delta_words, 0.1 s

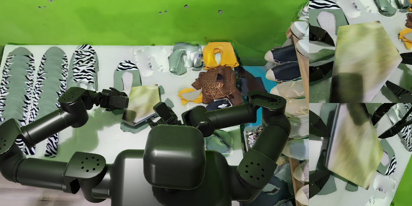R 5 1164 334, -42 75 51, 76 -2 65, 72. L -149 1152 400, 43 87 24, -17 34 -92, 31. Camera 1207, 0 95 32, 100 0 0

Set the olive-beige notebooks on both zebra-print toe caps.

R left 6 up 5 near 5 ccw 1 tipleft 1 close 5 L right 15 up 4 near 10 cw 2 tipright 1 close 1
